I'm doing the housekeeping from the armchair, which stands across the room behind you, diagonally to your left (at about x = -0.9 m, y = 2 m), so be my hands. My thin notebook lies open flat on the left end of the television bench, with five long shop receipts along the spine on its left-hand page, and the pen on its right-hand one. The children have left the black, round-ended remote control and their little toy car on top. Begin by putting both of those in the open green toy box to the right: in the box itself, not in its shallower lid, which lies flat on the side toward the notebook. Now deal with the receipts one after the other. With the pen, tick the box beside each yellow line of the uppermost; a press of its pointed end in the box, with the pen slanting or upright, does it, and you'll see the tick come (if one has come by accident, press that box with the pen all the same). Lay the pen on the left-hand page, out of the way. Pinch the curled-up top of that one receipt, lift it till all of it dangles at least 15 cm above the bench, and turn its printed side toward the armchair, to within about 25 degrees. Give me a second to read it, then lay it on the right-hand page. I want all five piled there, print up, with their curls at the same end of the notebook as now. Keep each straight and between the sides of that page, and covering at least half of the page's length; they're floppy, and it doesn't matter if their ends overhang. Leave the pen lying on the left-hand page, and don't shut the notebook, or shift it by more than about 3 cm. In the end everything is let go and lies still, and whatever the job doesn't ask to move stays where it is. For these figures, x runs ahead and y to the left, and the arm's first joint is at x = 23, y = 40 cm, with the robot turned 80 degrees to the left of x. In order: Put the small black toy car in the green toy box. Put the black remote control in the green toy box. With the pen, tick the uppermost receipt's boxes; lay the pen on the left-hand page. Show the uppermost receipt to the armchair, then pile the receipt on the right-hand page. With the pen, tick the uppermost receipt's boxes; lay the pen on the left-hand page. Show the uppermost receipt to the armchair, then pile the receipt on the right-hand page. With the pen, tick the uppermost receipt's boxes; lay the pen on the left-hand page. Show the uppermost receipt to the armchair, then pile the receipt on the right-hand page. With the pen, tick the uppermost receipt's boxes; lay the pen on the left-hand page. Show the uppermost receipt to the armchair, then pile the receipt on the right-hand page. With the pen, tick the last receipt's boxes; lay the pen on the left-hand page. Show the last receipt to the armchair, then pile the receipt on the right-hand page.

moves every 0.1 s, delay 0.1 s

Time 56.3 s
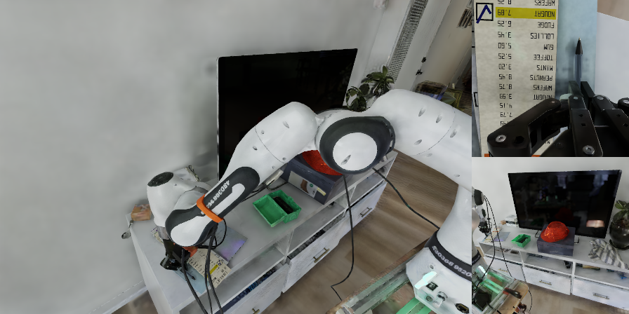C532 R465678364513599490441499419007e557549362

R501499503
R501499503
R501500503
R501500503
R501499502
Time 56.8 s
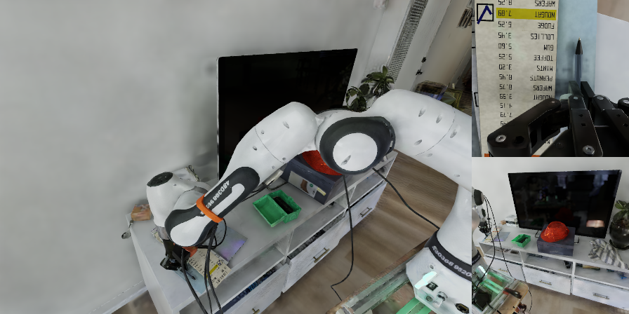C532 R465678365513599490441499419007e557549361

hold
hold
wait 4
R500499501500500500514
R500498500500500500514
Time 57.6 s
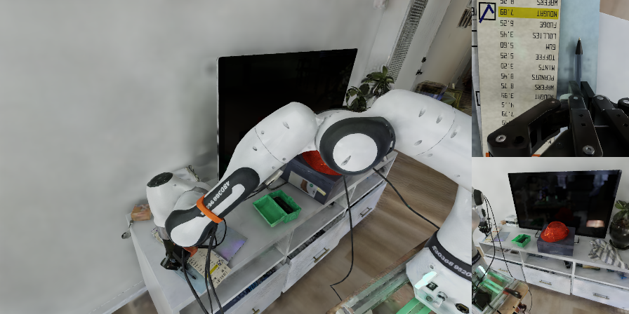C532 R465678365513599491441500419008e557549361

R500498500500500500513
R500498500
R500495500
R500492500
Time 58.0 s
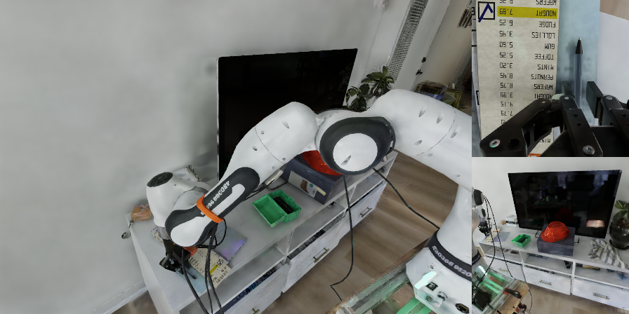C532 R465678365513599491442500419021e557548361

R501484500500498501500
R502476500500496502500
R504472499500488502500
R505470498499480503500
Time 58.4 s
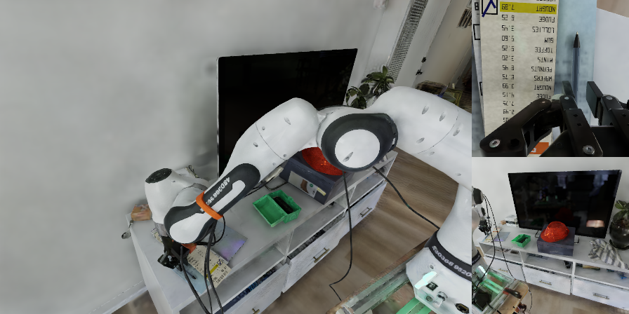C532 R464674366512599492443500418021e557546361

R506472498498475504500
R506475498497473504500
R504479502496472504520
R501483506496471505520
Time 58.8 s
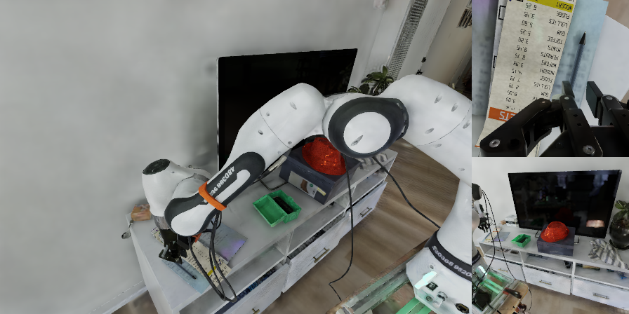C532 R463666367511599496463500407023e558539362

R498487511496471505517
R496491514496471505508
R494493516496471505500
R492494517496471505500
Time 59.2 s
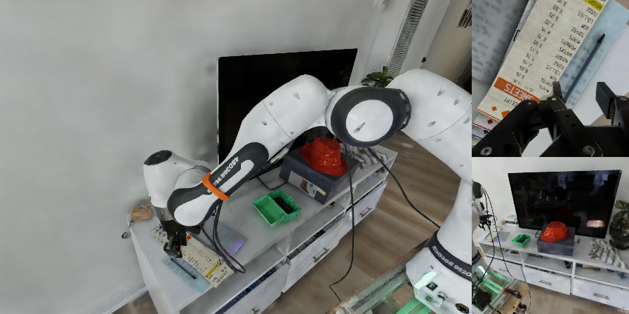C532 R463661372509600498495498400042e560536365

R489494518496471505500
R487494519497471505500
R485495519497470505500
R485497518497470505500
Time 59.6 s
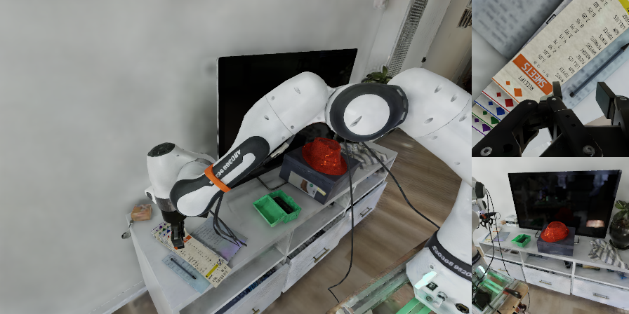C532 R461659379507600499524498403042e561536369

R485498518497471504500
R485500519497471504500
R485501520497471503500
R484502520497471503500
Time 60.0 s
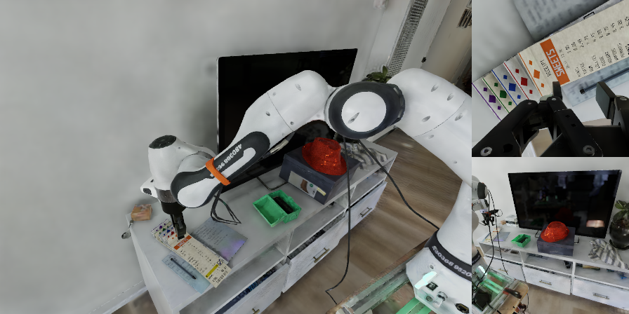C532 R458656386504600501551499414042e562538371

R484507520497472503500
R485512518497474503500
R487514513497480502500
R489517508497487502500
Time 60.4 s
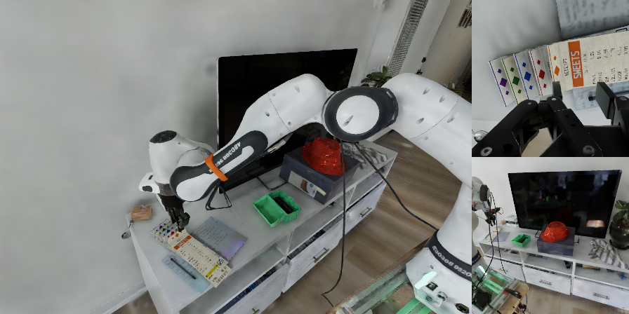C532 R456657392502600503572500430042e562541373

R490517503497492502500
R491517501497494502500
R492516500497496502500
R492515500497496502500
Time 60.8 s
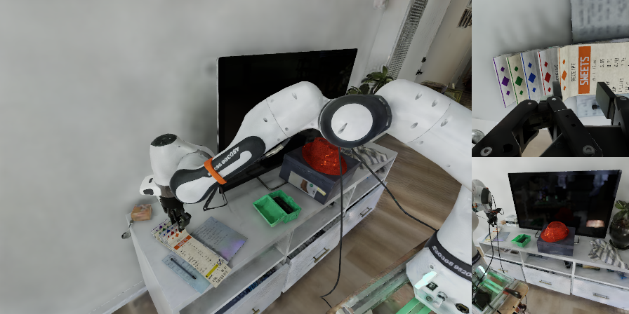C532 R455660393502600503576500434042e562545374

R492515500497497502500
R492514500497497502500
R492511499497498502500
R492508499497498502500
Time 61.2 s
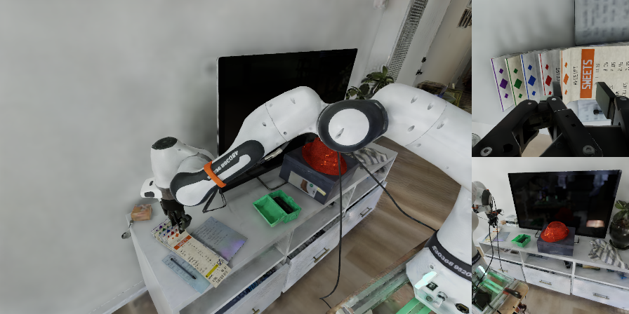C532 R455663393502600502577500436042e561548374

R492506498497498502500
R492505498498498502500
R493505498498499502500
R495505499
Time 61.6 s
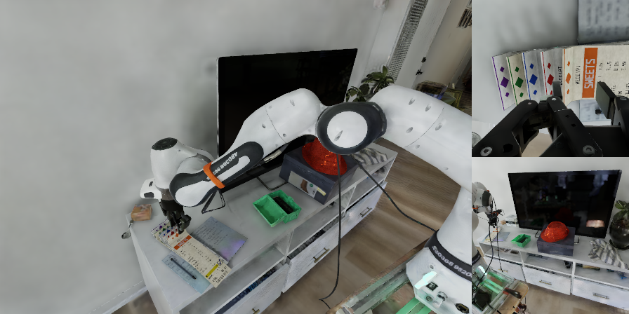C532 R454663393501600501578500437042e561550374

R497504500
R498502501
hold
hold
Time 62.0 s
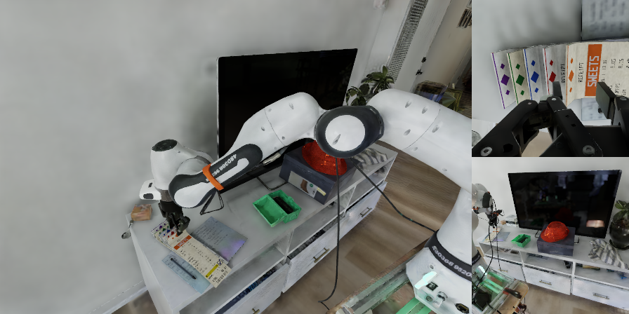C532 R453665393500600500578500437042e561551374

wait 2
R502499499
R502500499
R502500499
R502500499
R502500499
R502500499
R502500499
hold
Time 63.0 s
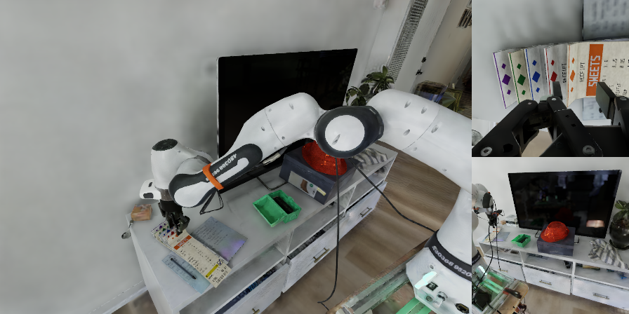C532 R453665393500600500578500437042e561552374

hold
R500498500
R500498501
R500498501
R500498501
R501505502
R502511503
R502512503
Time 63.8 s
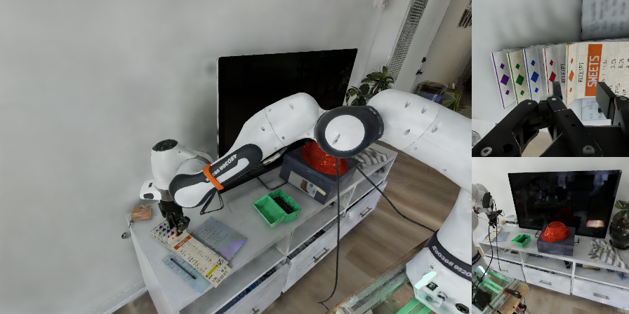C532 R453665393500600500578500437042e561552374

R501516504
R499518504500499501500
R498520504
R496518504
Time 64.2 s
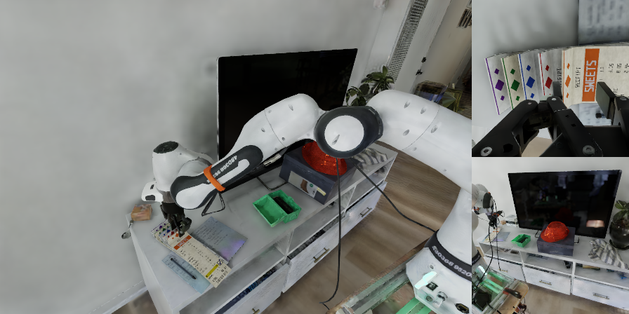C532 R455668393502600499578498437042e561552374

R494517504
R493516505
R492517505
R492518506
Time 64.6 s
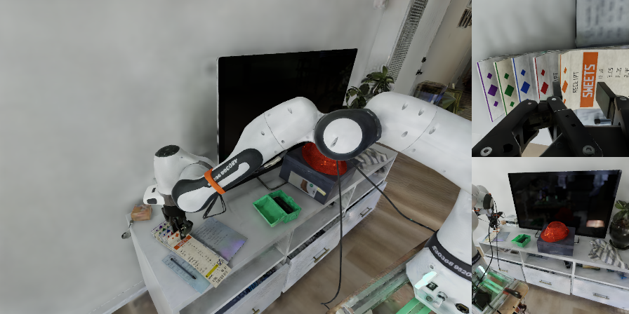C532 R456670393502600499578498438042e561554375

R491516505
R491514505
R491511505
R491509504
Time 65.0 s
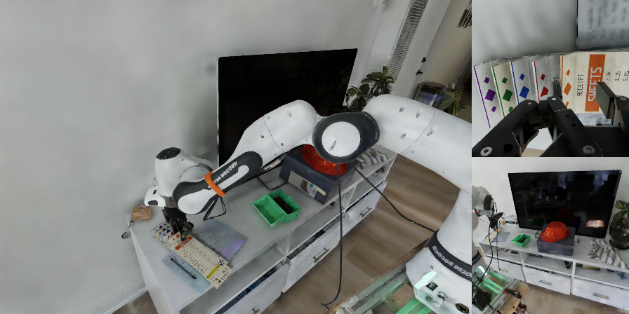C532 R456672393502600499578497437042e561556374

R491508504
R491507504
R492504504
R494500504
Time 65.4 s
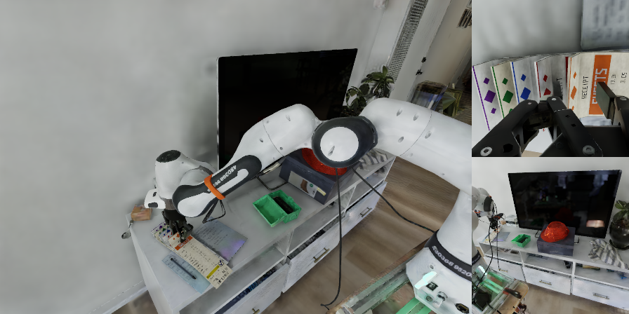C532 R455675393501600499579499438042e561558374

R496498503
R498497502
R500497501
R502499499
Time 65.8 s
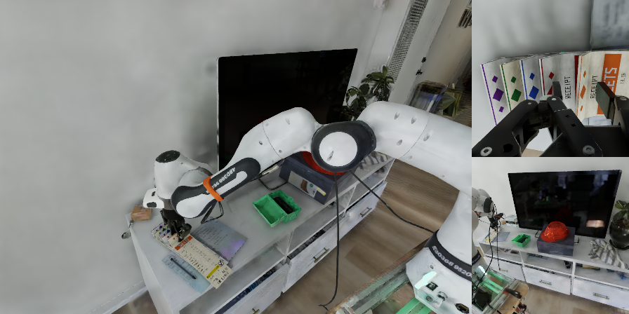C532 R453674394499600500579501438042e561560373

R503500498
R503500498
R503500498
R503500498
R503500498
R503500498
R503499499
R502499499
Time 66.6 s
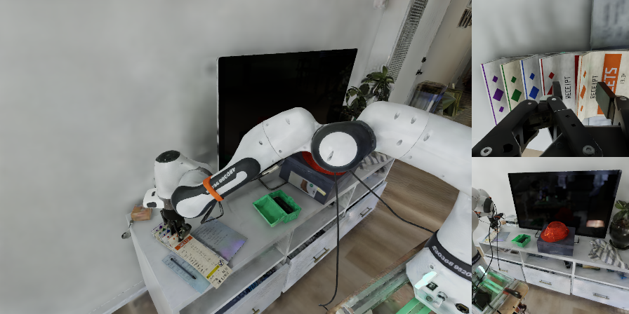C532 R453675394500600500579500438042e561560373

R501498500
R501498500
R501498500
R501498500
R501498500
R501498500
R501498500500501499460
R501498501500500499460
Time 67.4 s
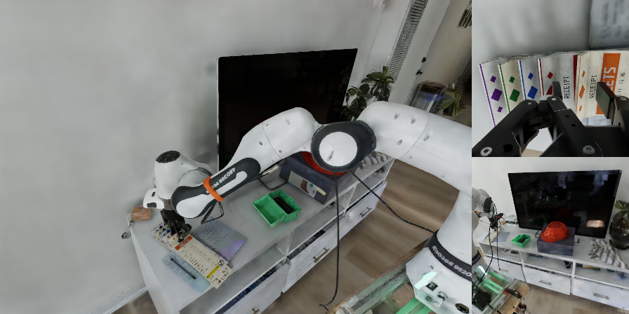C532 R453675394500600500579500438040e561560373

R501498501500500499462
R501499500500500499472
R501499500500500500481
R500500500500500500491
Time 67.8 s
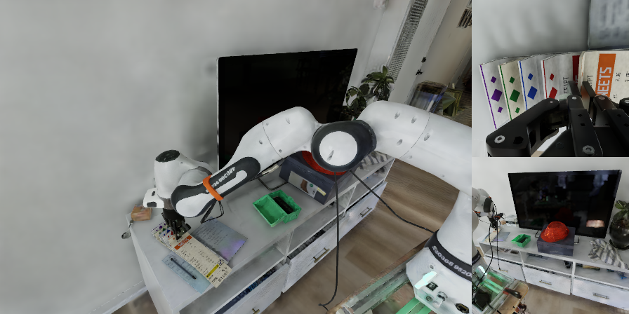C532 R454674394500600500578500438006e561560373

hold
hold
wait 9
R504486497
R507472494
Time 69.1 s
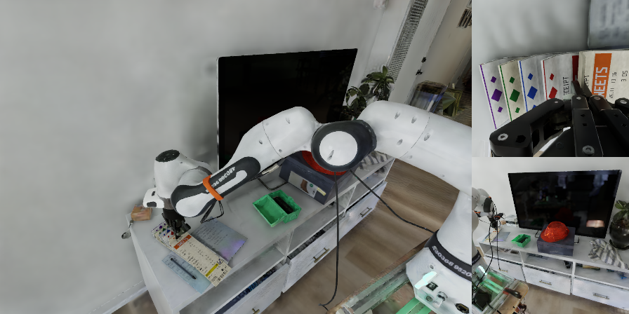C532 R454674394500600500578499438003e561558373

R513451490
R518435486
R525426480
R532424474
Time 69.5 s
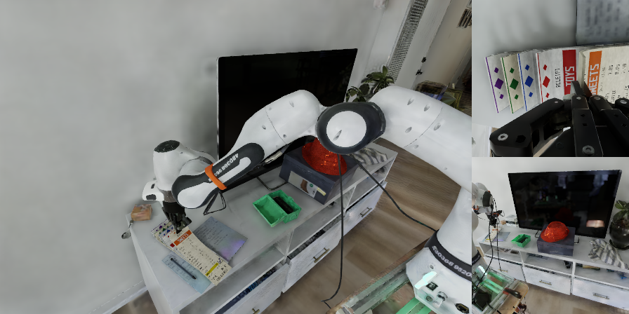C532 R456663392501600500579499438003e562547375

R539426469
R543430466
R544431465
R543432466500502502498
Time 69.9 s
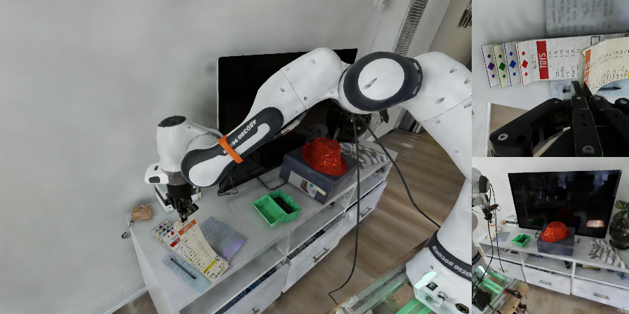C532 R466639385502600500579498438003e571521375

R540430470500505502498
R537428474501509503498
R534425481501514503498
R531423485501518502498
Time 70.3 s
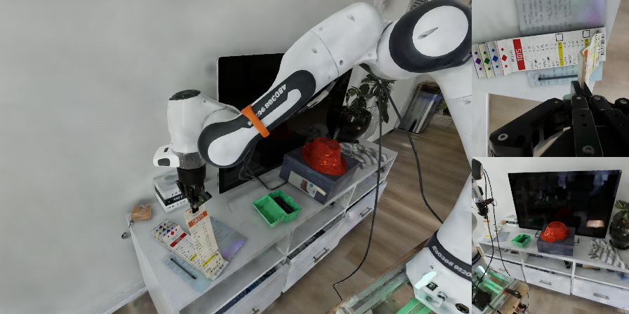C532 R476619378502600499573498432003e582503371

R527424491501522501498
R523425495502524501498
R519429498502526501498
R516433499501526501498
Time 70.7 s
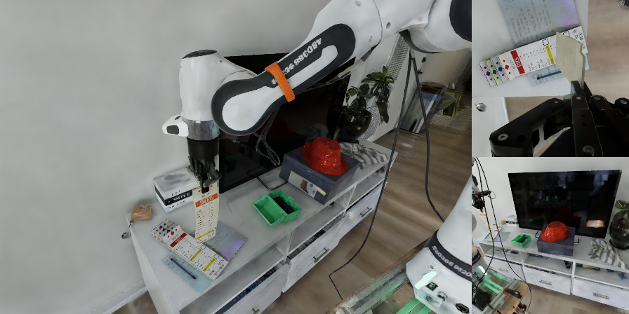C532 R483601377501600499558498418003e593491365

R513436499501526501498
R511438500501526501498
R506456499501534501498
R500473498501542501498
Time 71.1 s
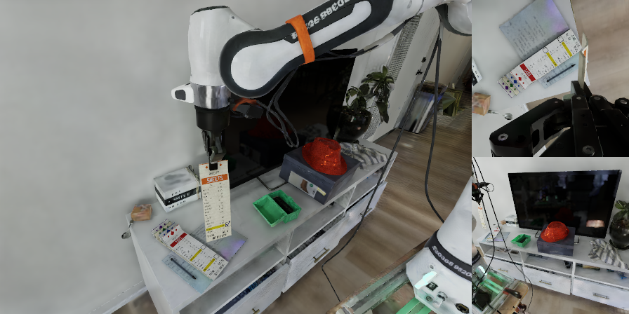C532 R488583378502600500532499405003e601484358

R496487497500532501498
R494495497500519501498
R493497497499508501498
R492497497500504501498
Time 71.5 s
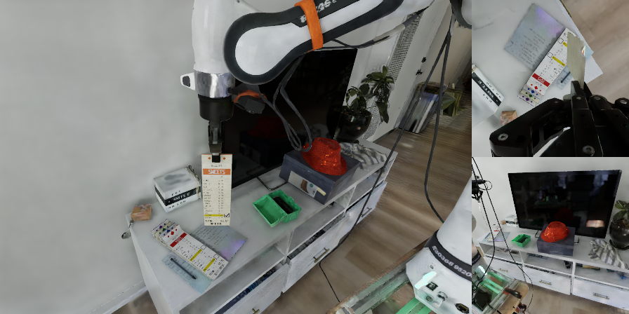C532 R490579378501600500503500400003e603483356

R492496496
R492496496
R492496497
R492496498
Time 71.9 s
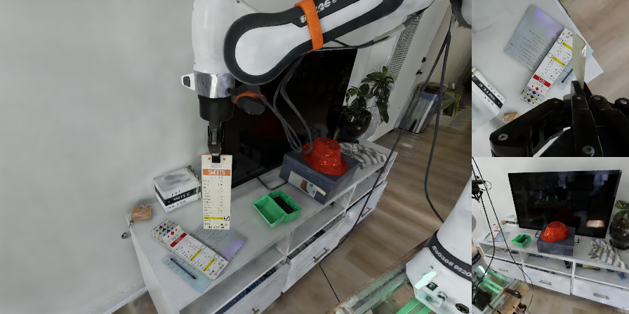C532 R489578377501600500500500400003e603483356

R493497500
R495499501
R497501501
R498502501
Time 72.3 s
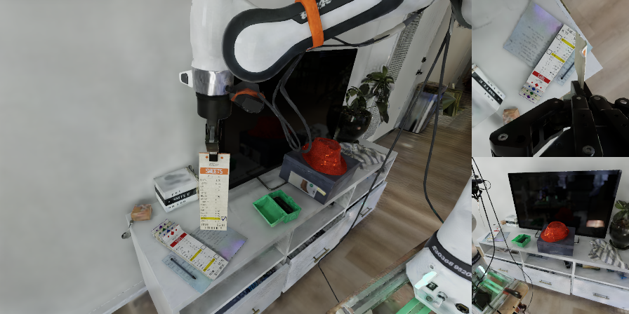C532 R488577377500600500500500400003e603483356

R499503501
R499502501
hold
hold
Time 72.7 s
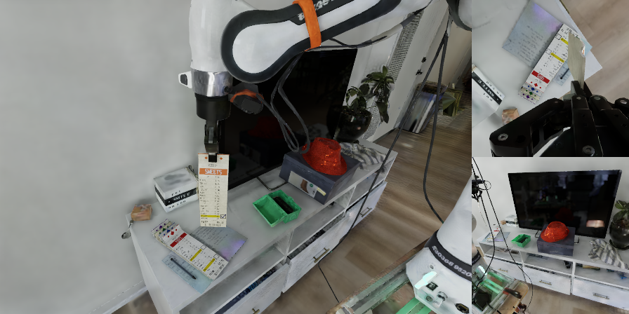C532 R488578377500600499500499400003e603483357

hold
hold
hold
hold
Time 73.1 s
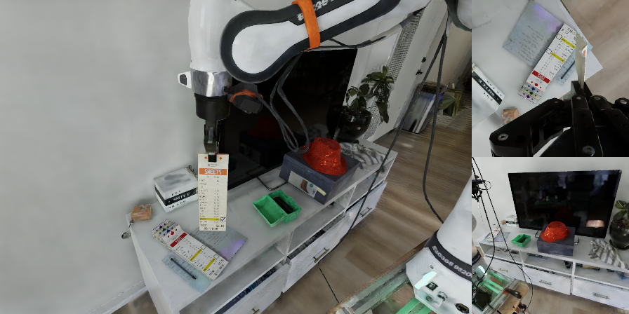C532 R487578377500600500500500400003e602483357

hold
hold
hold
hold
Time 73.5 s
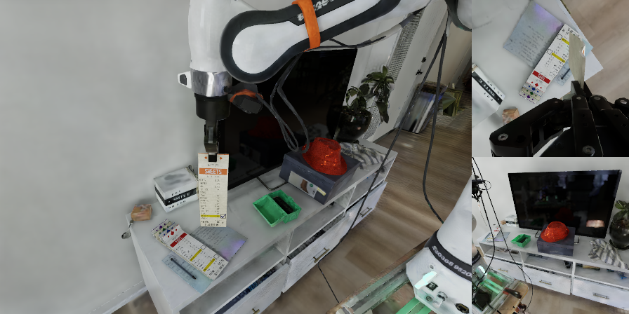C532 R488578377501600500500500400003e602483357

hold
hold
hold
hold
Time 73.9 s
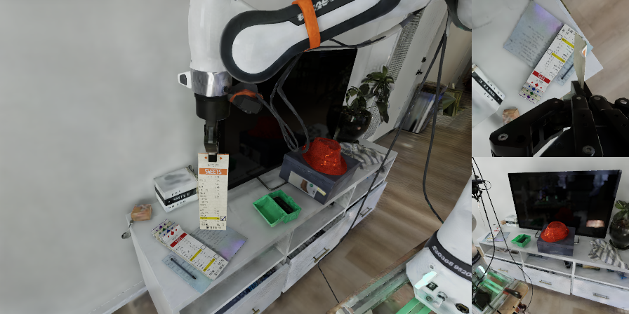C532 R488578377501600500500500400003e602483357

hold
hold
hold
hold
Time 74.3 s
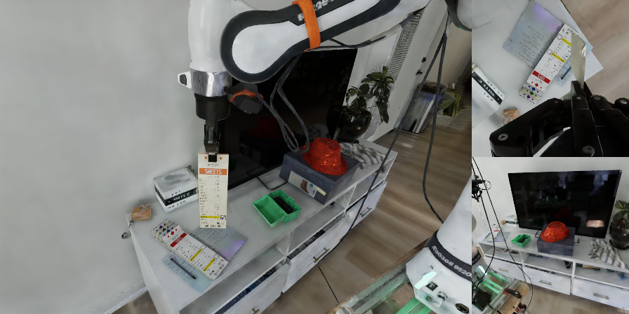C532 R487578377501600500500500400003e602483357

hold
hold
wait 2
R501500500500490500498
R501500500500481500498
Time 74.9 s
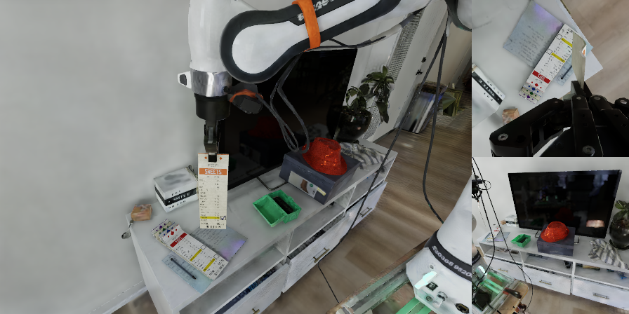C532 R487578377501600500501500400003e602483357

R501500501500473500498
R502500502499469500498
R508514506499471500498
R514527510499473500498
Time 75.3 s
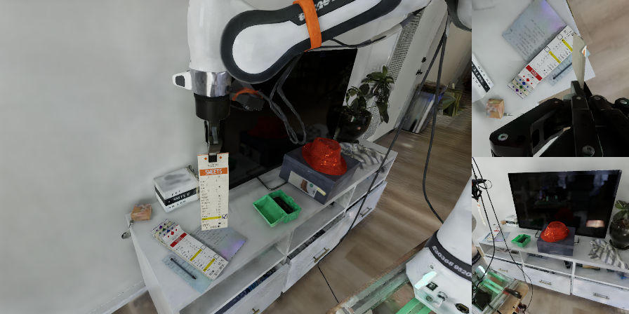C532 R488578377501600500528500404003e602483357

R516532510499479501498
R516538512499480502498
R517541512500480503498
R516541511500480503498
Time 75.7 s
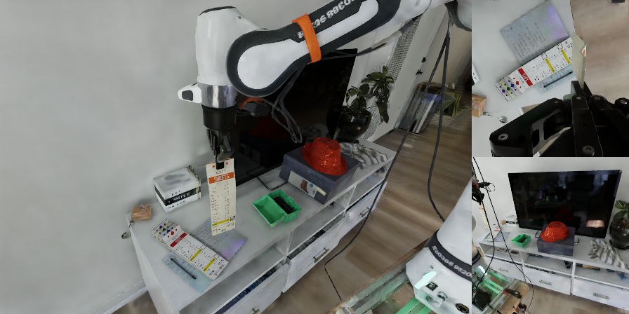C532 R493587381503600500546498411003e603483358

R518542512500479503498
R518543513500479503498
R517542513500480503498
R514544514500480503498
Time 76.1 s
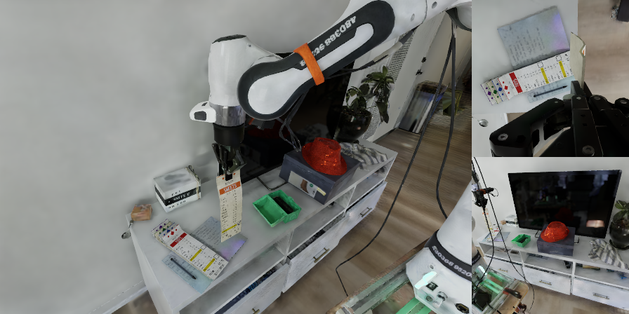C532 R498597383503600500561498420003e603483360

R511546515499480503498
R508548517499480503498
R498548520499484503498
R488547523499487504498
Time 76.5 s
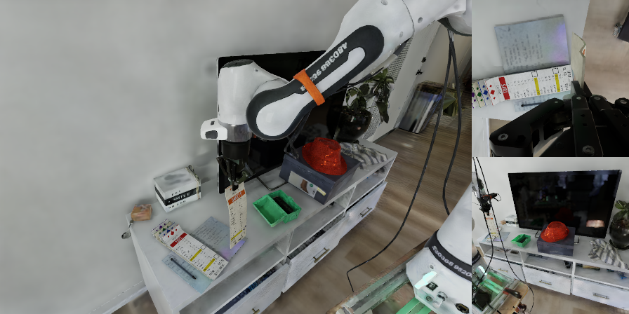C532 R503610387503600501574498433003e602485364

R480547524499490504498
R480536519499493503498
R473533520499495503498
R467532521499496503498
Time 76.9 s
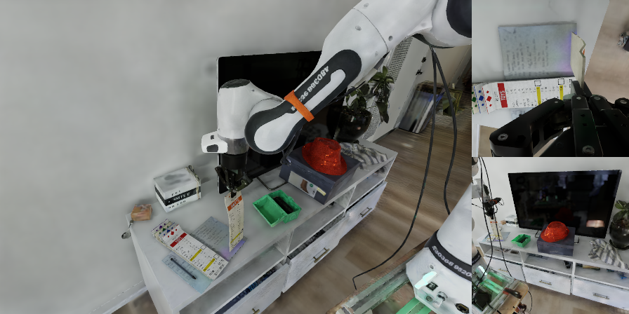C532 R501621393503600501579498439003e597491371

R461534523499497503498
R467530519499498503498
R467534519499498503498
R467536521
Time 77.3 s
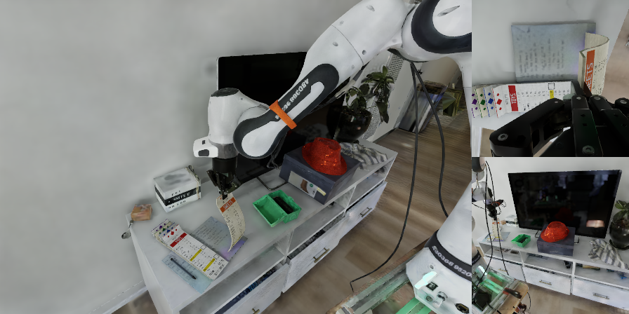C532 R493629399502600500580498440003e590500378

R464539523
R469533519
R469536519
R469538519
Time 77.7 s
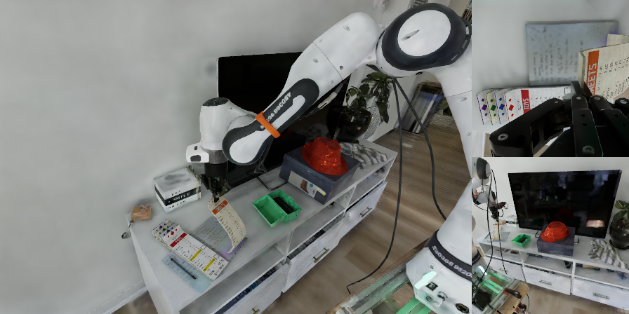C532 R487636403501600500580499440003e584508382

R467541521
R473535518
R473538518
R473540519
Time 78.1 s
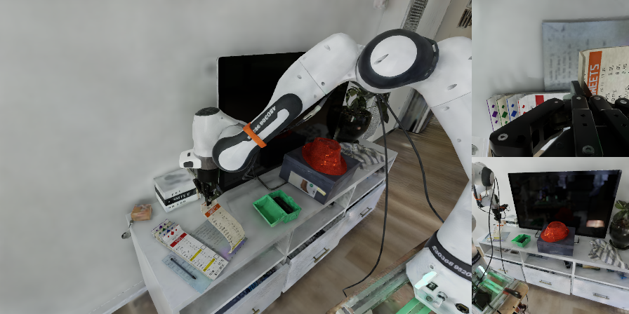C532 R480645408500600499580500440003e579518385

R471543521
R475536517
R474539517
R473540518
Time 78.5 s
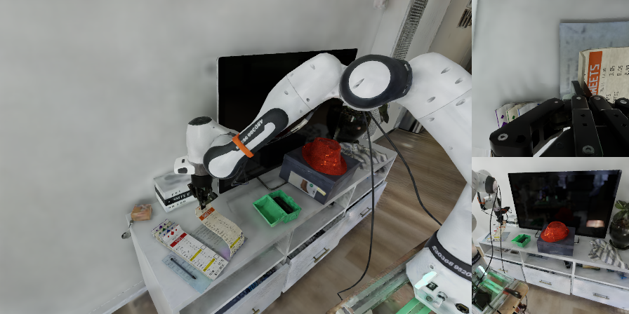C532 R474656412500600499580499440003e573531386

R471543520
R473544519
R475545516
R479542513
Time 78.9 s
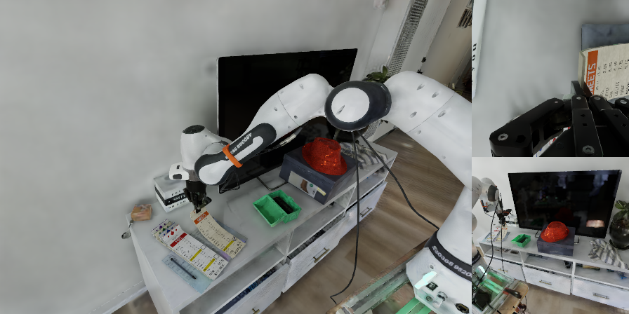C532 R468666417501600499580499440003e569544386

R482539510
R486528507
R489518505
R492510504501497500515
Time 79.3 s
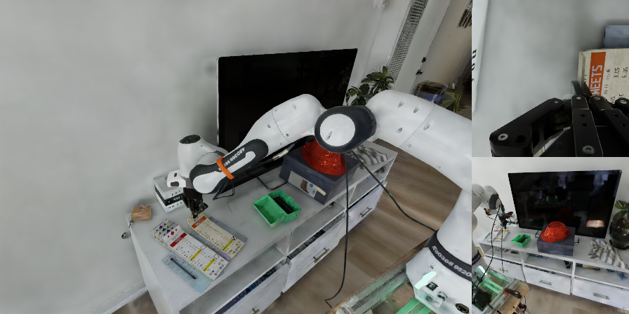C532 R465674419501600499580499440003e567555384

R494505503501497500515
R495504502501497500512
R496504500
R497505499
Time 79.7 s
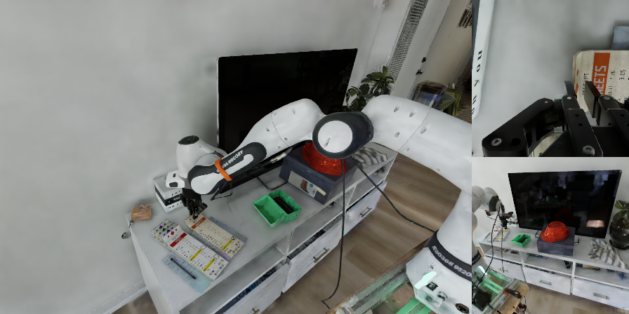C532 R464675420501600500581499441017e566559383

R498505498
R499503498
hold
hold
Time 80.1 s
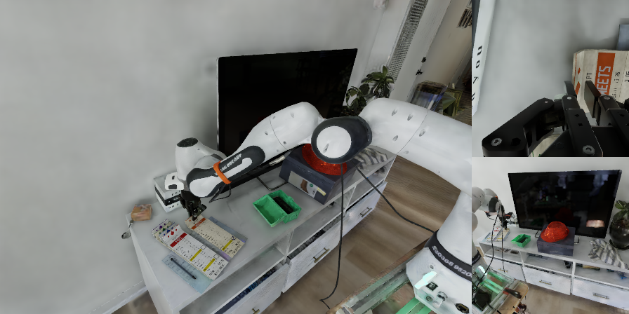C532 R463676419501600500581500442017e565560382

R501498501
hold
R502483498499502499500
R502467496498503498500
